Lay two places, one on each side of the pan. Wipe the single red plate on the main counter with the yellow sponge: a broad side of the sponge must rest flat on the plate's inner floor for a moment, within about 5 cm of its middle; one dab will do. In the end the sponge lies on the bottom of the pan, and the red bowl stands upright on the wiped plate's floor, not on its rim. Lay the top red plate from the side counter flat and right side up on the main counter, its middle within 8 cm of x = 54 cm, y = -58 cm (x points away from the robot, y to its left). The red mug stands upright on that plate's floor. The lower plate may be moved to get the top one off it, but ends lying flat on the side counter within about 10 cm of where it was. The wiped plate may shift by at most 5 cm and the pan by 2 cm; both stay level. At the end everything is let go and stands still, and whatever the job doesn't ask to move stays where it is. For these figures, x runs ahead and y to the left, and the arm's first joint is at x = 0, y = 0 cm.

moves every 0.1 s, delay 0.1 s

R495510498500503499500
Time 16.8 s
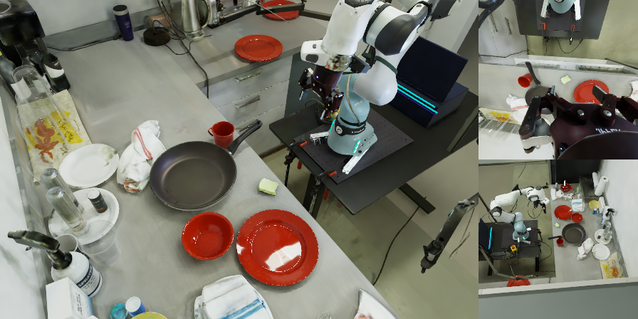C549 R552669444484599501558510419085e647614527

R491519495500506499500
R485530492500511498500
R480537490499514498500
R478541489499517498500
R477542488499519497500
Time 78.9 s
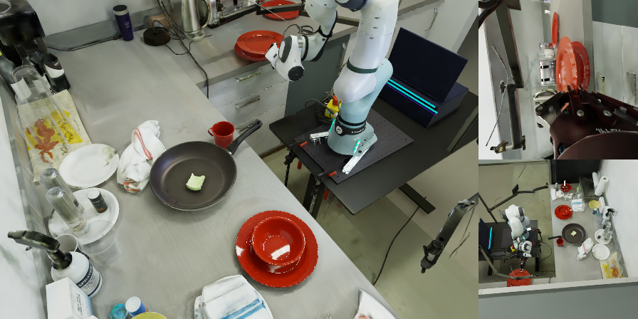C549 R533725624474526593507597475004e593606525

R500503502
R500504502
R500504503
R499504502
R499504502
R498503502
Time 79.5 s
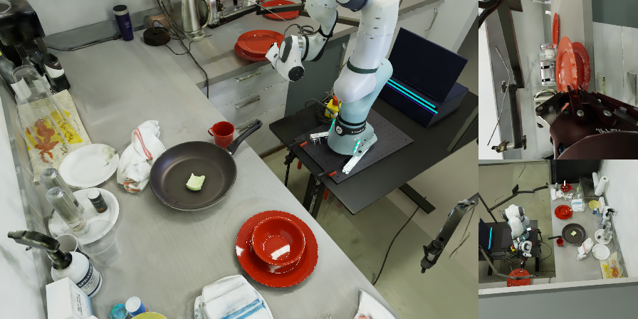C549 R534725624474526593507597475004e594606525

R498503502
R498502502
R497501502
R498500502
R498499501
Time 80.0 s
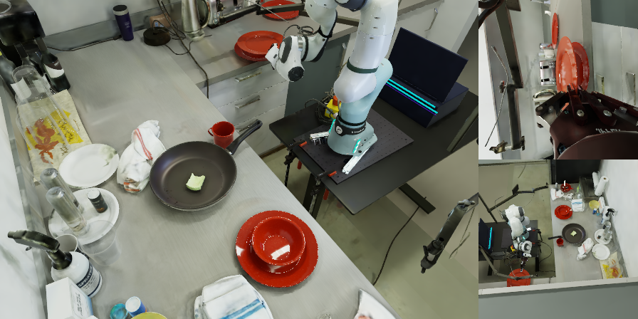C549 R533726624474526593507596474004e593607526

hold
hold
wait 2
R490500493
R480499487
R468499480500498500496
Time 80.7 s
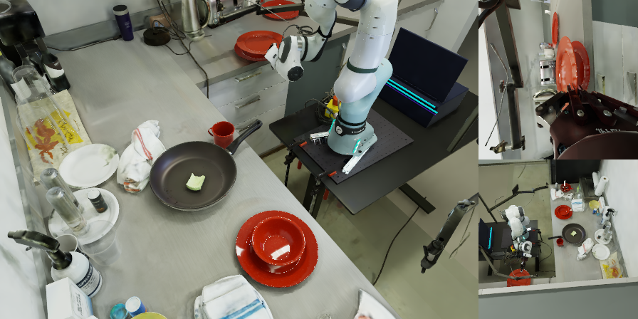C549 R532726624474526593507596474004e593607526

R461499476501495499496
R458499474501493499496
R459500474501492499496
R460500474500492499496
R460499474500492499496
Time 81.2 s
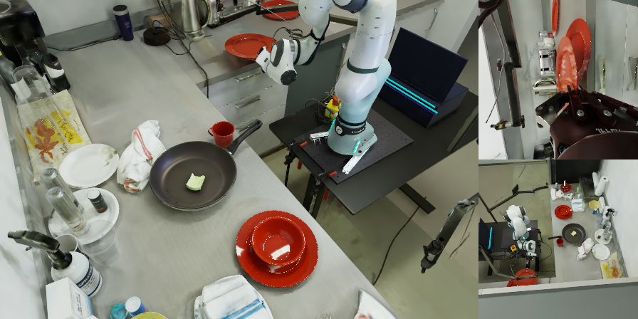C549 R516725613465526590509597475004e590607524

R460499473500491499496
R460500472500490499496
R460501472500489499496
R460501471500488499496
R460501470500487499496
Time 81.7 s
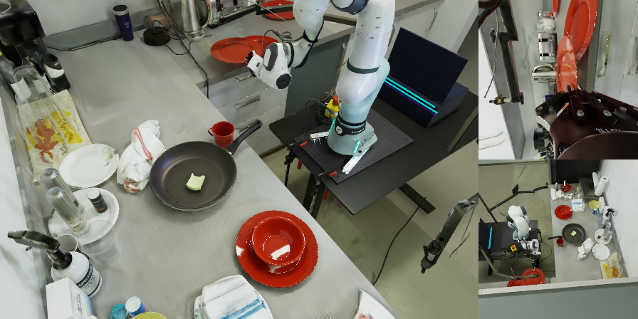C549 R502725603455526586511597477004e587608523

R459501469500486499496
R459501468500485499496
R459502467499485499496
R460502466499485499496
R460502465498485499496
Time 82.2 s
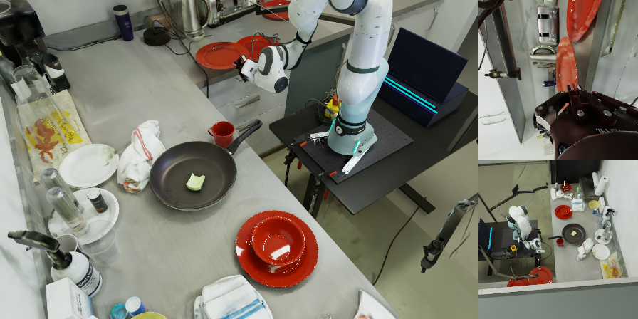C549 R488724591442525577515597481004e584608522

R461502464498485499496
R462503463498485498496
R463503462497485498496
R464504460496485497496
R466503459496486497496
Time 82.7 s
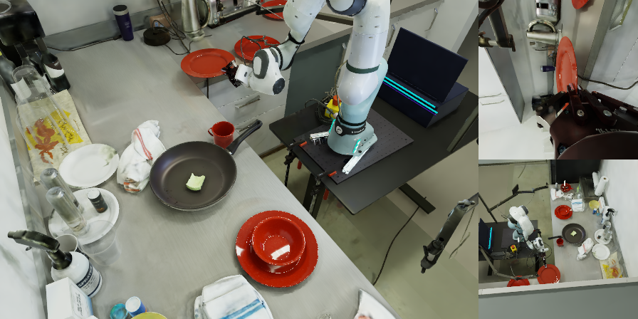C549 R474724578430526566519596482004e582609521

R467503458496486496496
R468503458496487496496
R469504457497487495496
R469505457497488495496
R470506457497488495496
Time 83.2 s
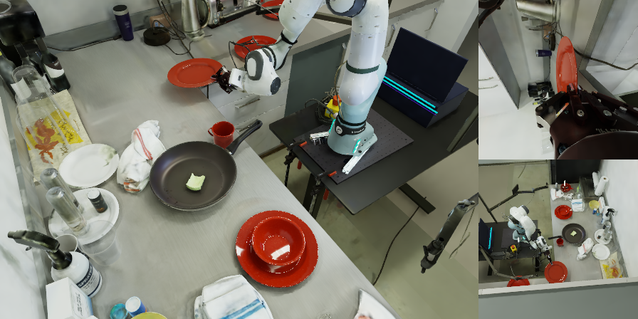C549 R464725563422531555525595482004e580610520

R470507457497489495496
R470508458497490495496
R478507470498492496496
R479509474498495496496
R482510477498498496496
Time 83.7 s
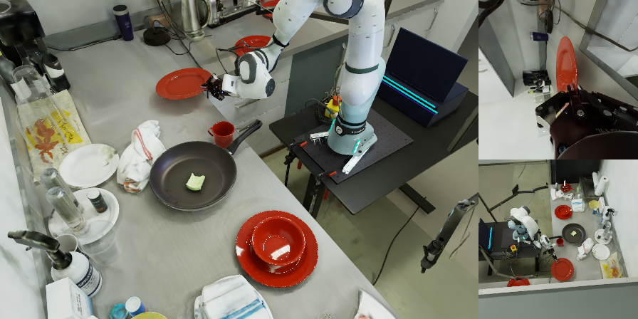C549 R455726550418534546530594483004e576611520

R485510481498499497496e487506498
R486513482498499497496e485508499
R488514486
R490515491
R492515496
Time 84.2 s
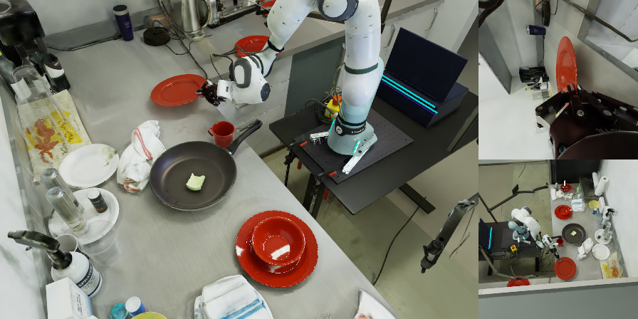C549 R450730543418537544532593482004e571614520

R494514500
R495512501
R496510501
R496509500
R496509500
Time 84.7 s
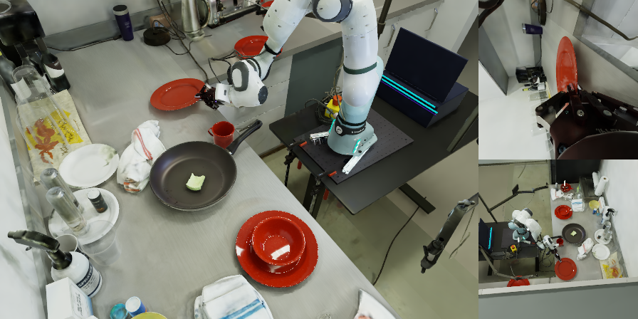C549 R449734543419538544533592481004e568616521

R496507499
R497504499
R497502498
R497500498
R498500498
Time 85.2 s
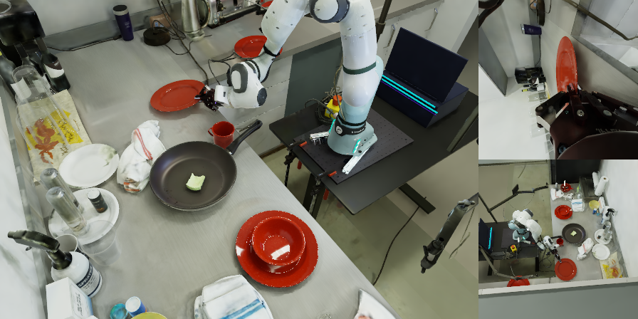C549 R448736544419538544533592481004e567617522

R498500498
R499500498
hold
hold
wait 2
R500505500499500499514
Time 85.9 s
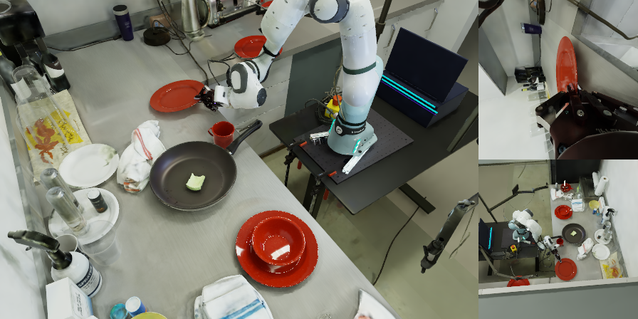C549 R448736543419538544533592482004e567617522

R500509500498500497507
R500513500497500495514
R500517500496500492505
R502520500495500491511
R503521499495500491506
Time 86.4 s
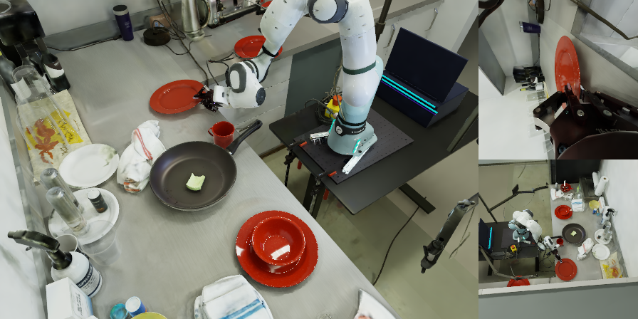C549 R447737543420541543536591481019e566618522

R508518497495501493500
R512516495496501495500
R517513492496501496500
R523511489497501496500
R529509485497501497500
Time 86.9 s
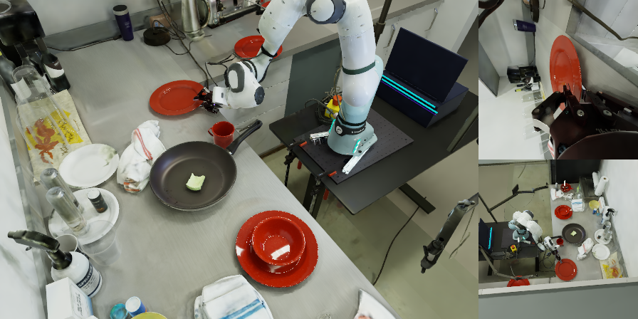C549 R448740543421544542539590480022e565619523

R534506482497501497500
R538500481497502498500
R541494482497503500500
R538484485497507499500
R535475488496511498500
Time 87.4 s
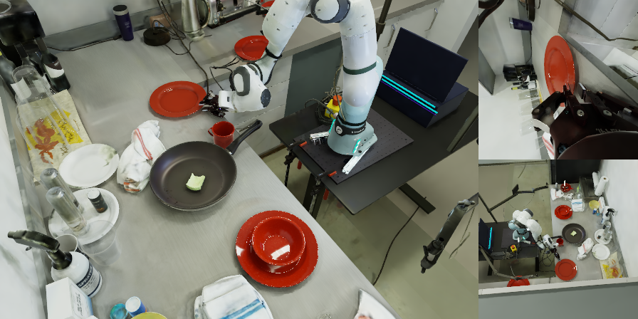C549 R456742537422547542542588479022e569616520

R530472490495516495500
R527473491494520492500
R525479490492522490500
R523483490491522490500
R521487489490522490500
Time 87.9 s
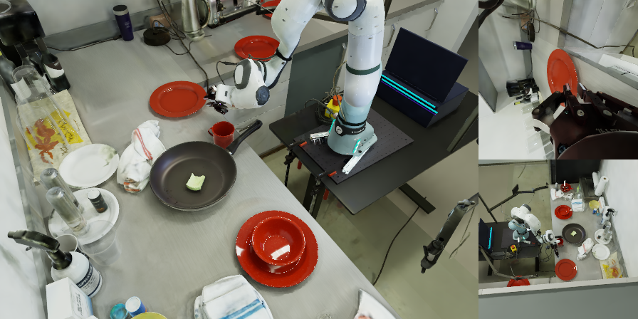C549 R461732536436553556540585466022e576611514

R518489490489523491500
R516489491489523492500
R515490491489523492500
R515490490489523492500
R514490490488523492500
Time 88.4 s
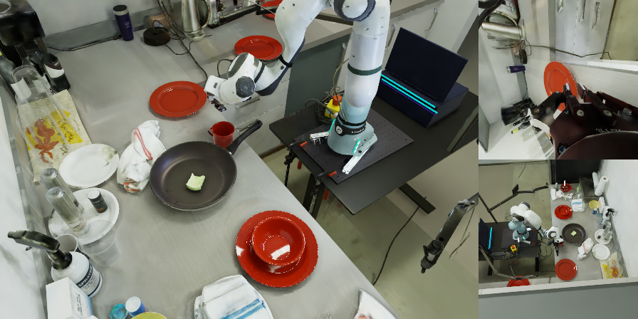C549 R466726532462567564533574442022e579609510

R514490488487522493500
R513491486486522493500
R514491484484521494505
R514491482483521494505
R514491479481518494507
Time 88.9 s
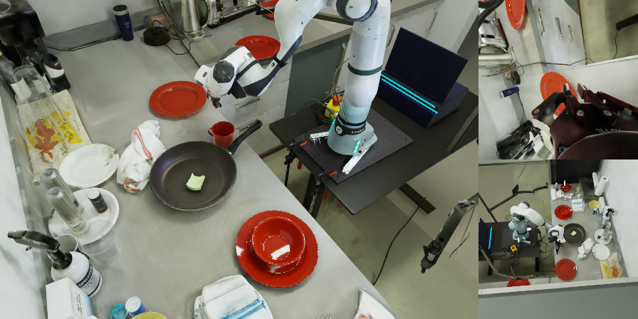C549 R469721528484580558519560422027e580608509

R514490476479516495500
R514491472477512495506
R515492470475508495500
R515495467475501495506
R514497466475496496500
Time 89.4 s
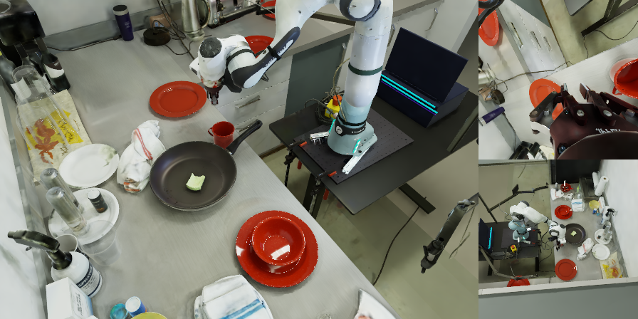C549 R472718517496594534510534407034e583607508

R513499465476491496505
R512501465477488497500
R513504467480488497500
R513507471483489498500
R512508476487490498500
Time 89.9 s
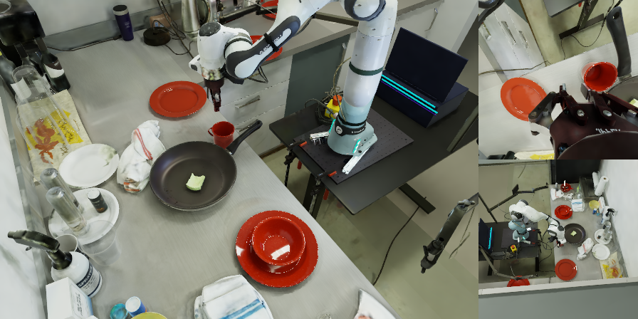C549 R474716504500600507524507403039e585606508

R511507481490492498500
R509509487493495499500
R508511491495498500500
R508513494497500500500
R507515494
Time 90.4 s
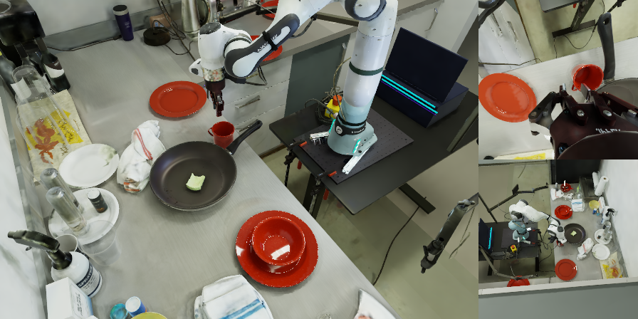C549 R476718499501600500531500405039e585606507

R506515494
R505516494
R504513496497501500500
R503511497
R503509498
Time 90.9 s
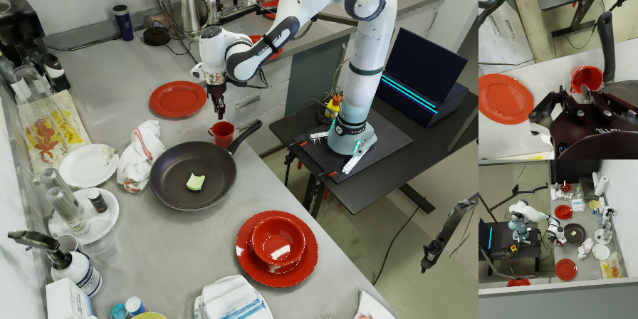C549 R477721498501600500532499405039e585606508

R503507498
R503507498
R503506498
R503506499
R502504499
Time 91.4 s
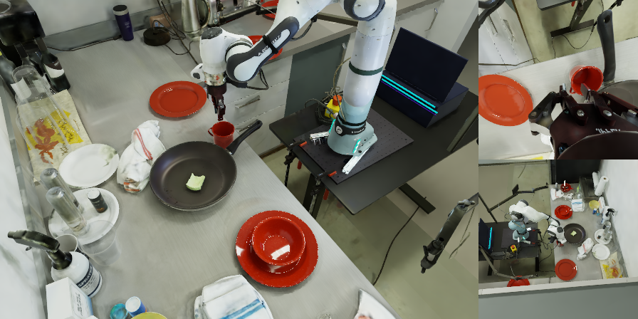C549 R477722498501600498531498405039e585606508

R501502500
hold
hold
hold
R505503500500506500500
R510506500500512500500
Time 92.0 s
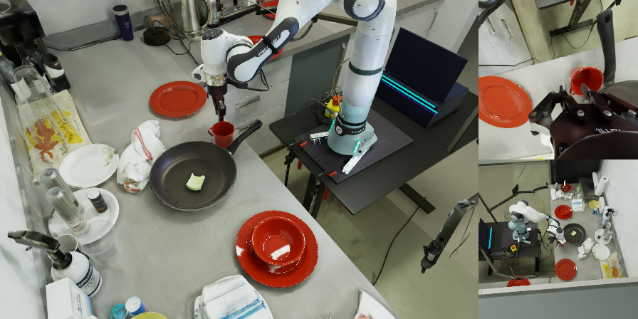C549 R477723497501600497531497405039e585606508

R511512501501518500500
R511515501501522500500
R509520501502520500500
R506525501502517500500
R504525501502511500500
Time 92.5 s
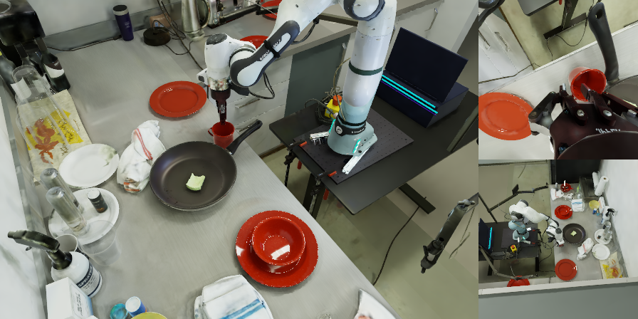C549 R480729497500600496511496401039e584607508

R501525501502507500500
R500517502502504500461
R499510503503503500461
R499504504503502500464
R499501504503502500473
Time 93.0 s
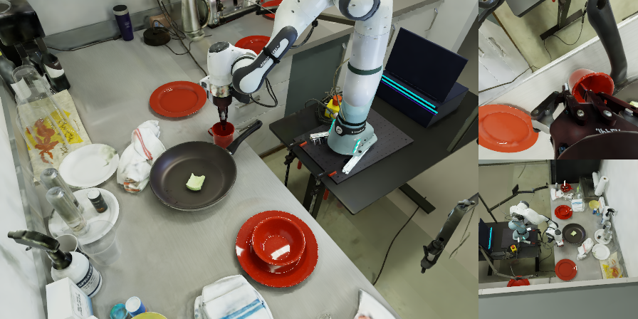C549 R481735496500600495507495400018e582608510

R499501504503502500482
R499501504503502500490
R499501504503501500495
R499501502502501500495
R499501501501500500495
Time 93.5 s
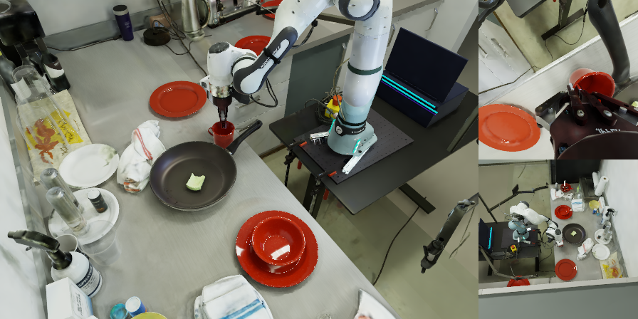C549 R481735497500600497505497400005e582608510

hold
hold
hold
hold
R500495501
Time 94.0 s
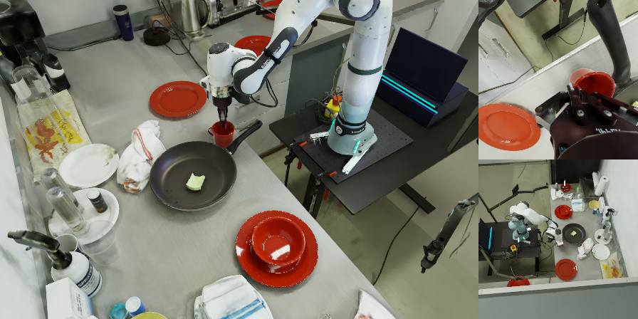C549 R481735497500600497505497400005e582608509

R500490501
R500480501
R500469499
R501464499
R503461498
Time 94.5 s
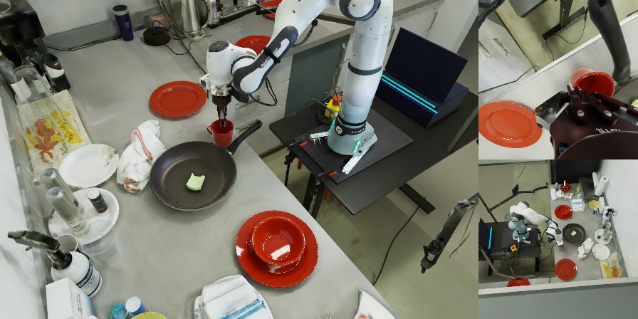C549 R480733498499600498505498400005e583607509

R505470496
R506478495
R506486494498499498495
R506490493497499498495
R505491493497498498495
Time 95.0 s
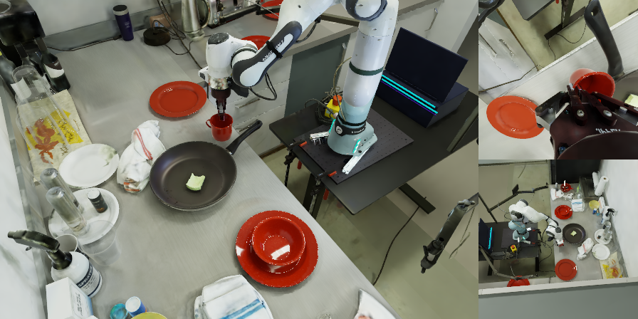C549 R479726499498600500504500400005e586606507

R505491493497498498495
R504491494498498498495
R502492496
R501495498
hold
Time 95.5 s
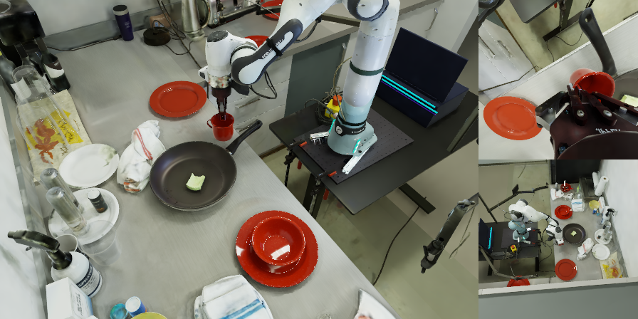C549 R481724497500600498505498400005e587606507

hold
R500502502
R500502502
R500502500
R500502500
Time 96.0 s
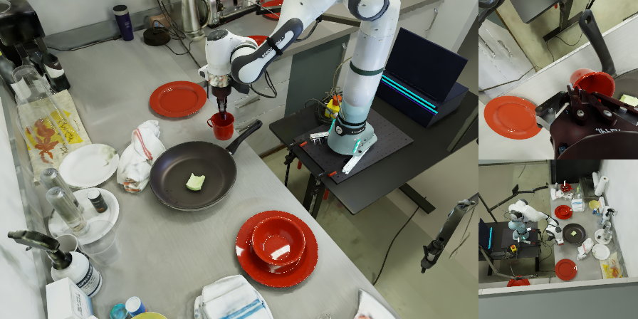C549 R481723498500600498506498400005e588606507

R500502499
R500502499
R500502500
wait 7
R493497509500502501495
R486495517
R478493527500504501495
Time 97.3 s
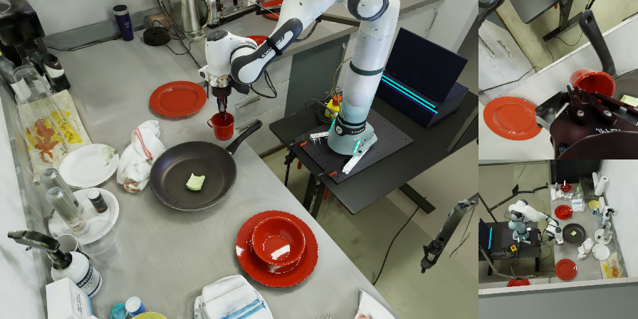C549 R480724499501600497505497400005e586606508

R471493534500505500495
R468495539500506499495
R466497541501506499495
R465499541501506499495
R465499540501507499495
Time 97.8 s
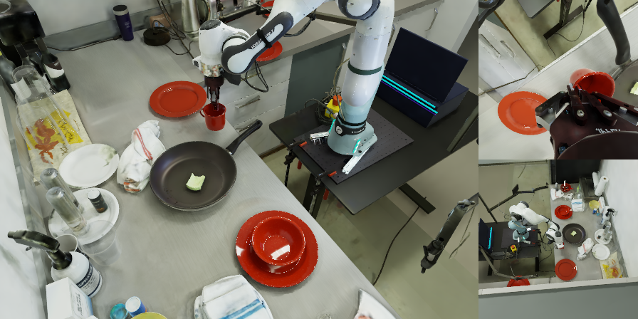C549 R471721512499600496497496400005e582608512

R466498539501508498495
R466498538502509498495
R465498538502510498495
R465498539502510498495
R465498539502510498495
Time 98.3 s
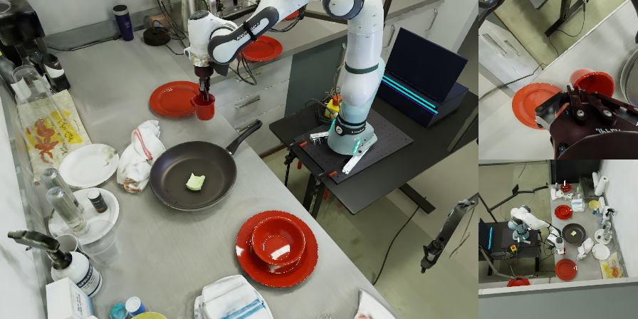C549 R460720526499600496488496401005e573613519

R464499540502510498495
R464499540502510498495
R464500540502510499495e467527514
R464501540502509499495e467529513
R464502540502509498495
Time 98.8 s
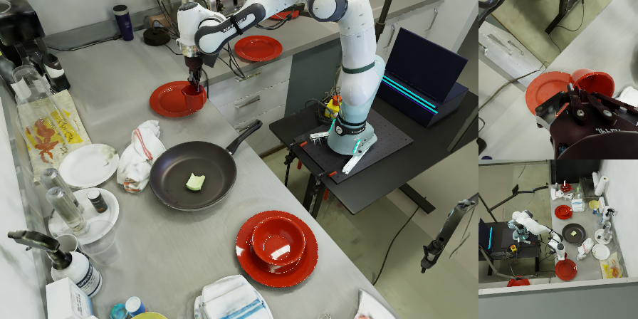C549 R449719541498600496477496403005e565620526

R463503537502509498495
R462505537502508498495
R462508537502508498495
R463510537502507498495
R466514534503505498495
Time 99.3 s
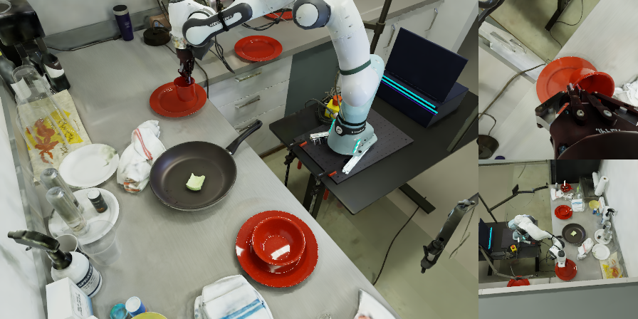C549 R439720554498600495469494405005e556630531

R469516529503504498495
R475514520503502499495
R481516513503501499495
R486516508504501499495
R490516506504500498495
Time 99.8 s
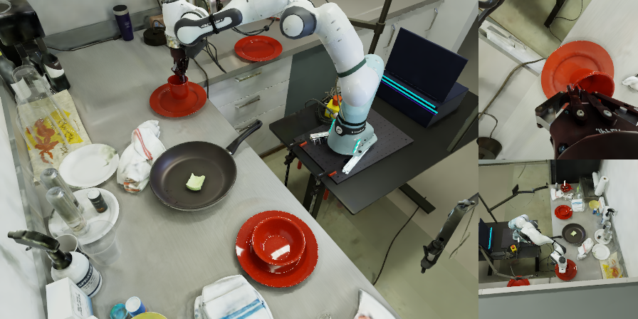C549 R432726562498600494466494406005e549640535

R493511504504500498495
R494510503504500498495
R495509502504500499495
R496509502504500499495
R496509502504500499495
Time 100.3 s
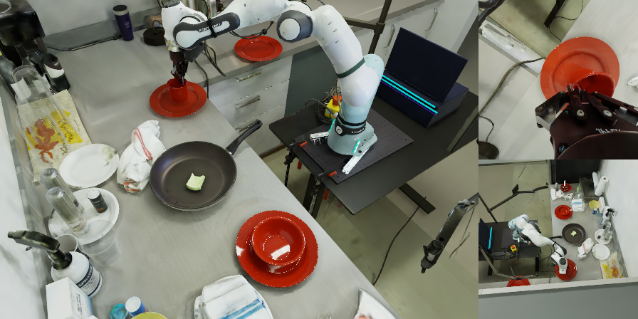C549 R432730562499600494466494406005e547643535

R495510502505500499495
R495511503505500500495
R494508503505500500495
R494506503505500500495
R495504502505500500495
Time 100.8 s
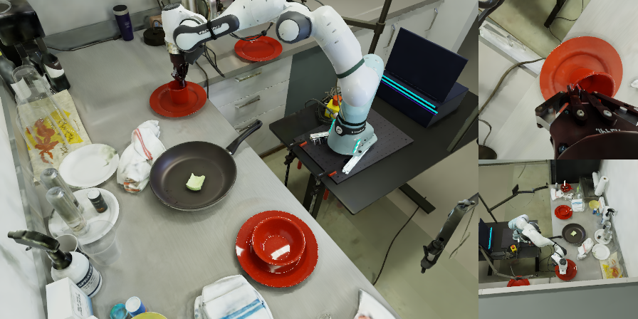C549 R432732562500600494466494406005e546644535

R494502502505500500495
R494502502504500500495
R494502503504500500495
R495502502504501500495
R495502501
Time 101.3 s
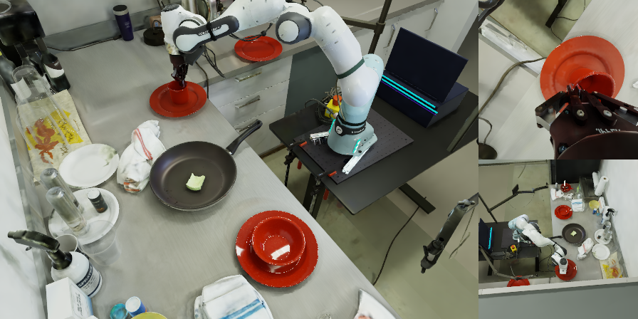C549 R431732563500600496467497406005e546645535

R497501501
hold
hold
hold
hold
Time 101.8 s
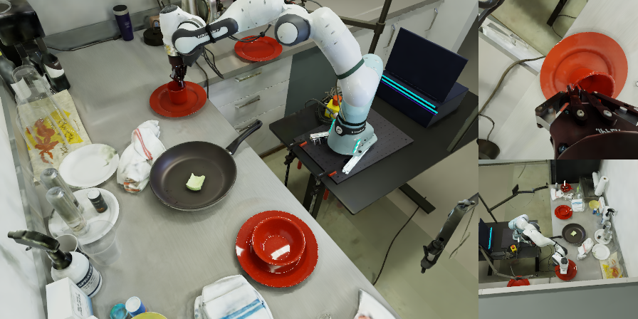C549 R430733563500600498466498406005e545645534

hold
hold
hold
R501500499499499500531
R501500499499499500531
R501500499499499500529
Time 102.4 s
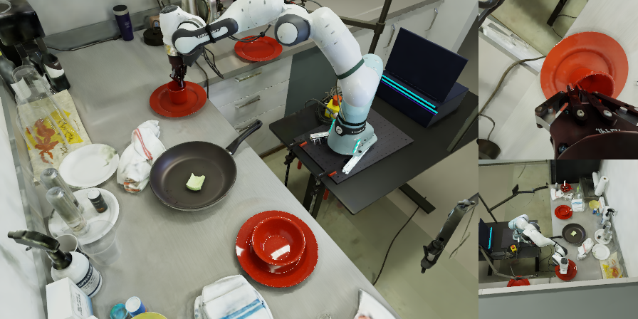C549 R430733563500600498466498406015e545645534

R501501499499499500520
R502501498499499500512
R501501498
R502501498
R502501499
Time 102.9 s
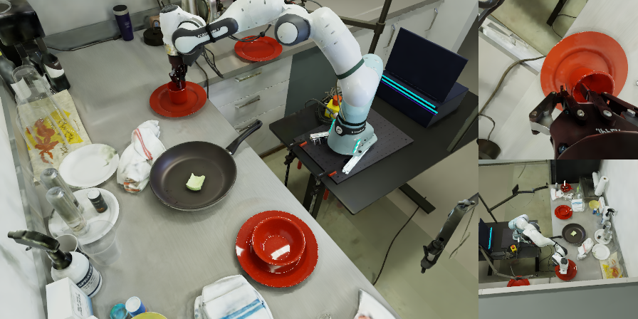C549 R430732563499600498465498406036e545645534

R502501499
R502501499
R502501499
hold
hold
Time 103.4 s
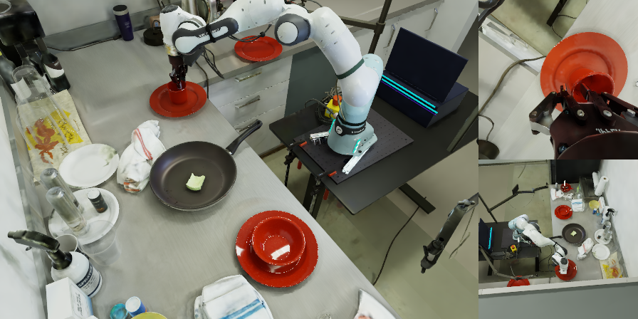C549 R430733563500600498466498406036e545645534

R500489500
R500479500
R502462499
R504448499
R512441496500501499509
